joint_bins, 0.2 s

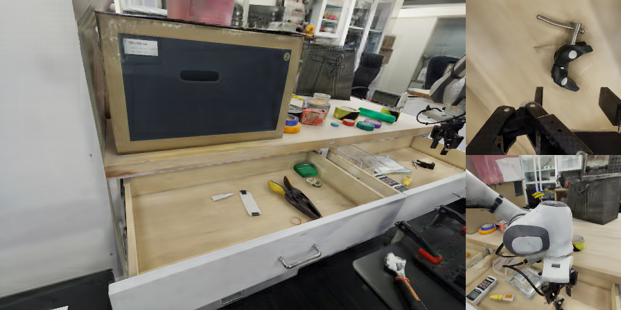R joints -35 50 -20 -87 17 136 60, 436 -567 -57, -3 -5 -100, 85 -52 0, 59. Camera 33 705 311, 78 -42 -47, -43 -90 10

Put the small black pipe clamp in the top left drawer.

129 128 126 128 130 127 126 175
